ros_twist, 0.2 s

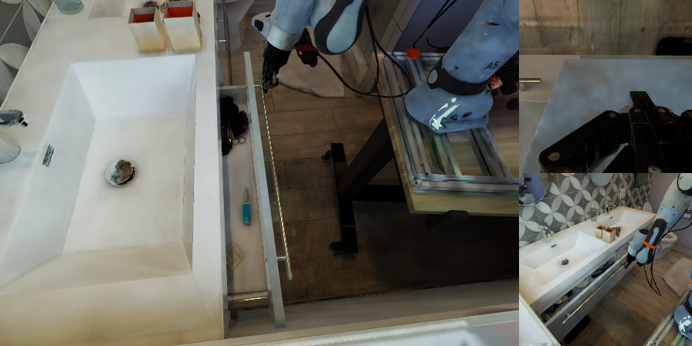R 484 -86 -140, 24 5 -97, -16 99 1, 1. Camera 473 512 435, 2 -45 -89, -100 -5 0

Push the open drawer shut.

twist: {linear: {x: 0.140, y: 0.029, z: 0.012}, angular: {x: 0.02, y: -0.20, z: 0.00}}
gripper: {position: 0.000}
